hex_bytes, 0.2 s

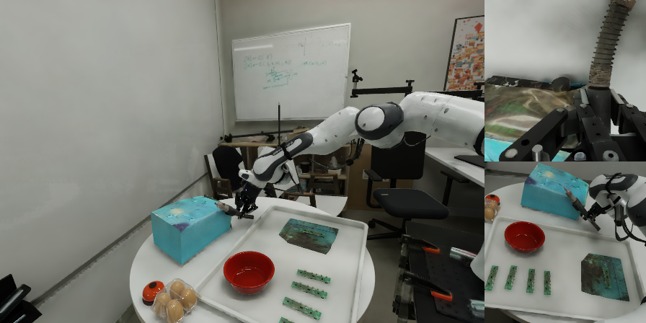R -42 523 962, -49 87 -7, 62 29 -73, 24. Camera 590, -1 27 96, 100 5 0

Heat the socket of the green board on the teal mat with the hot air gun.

8027FF7FD800800800FFE
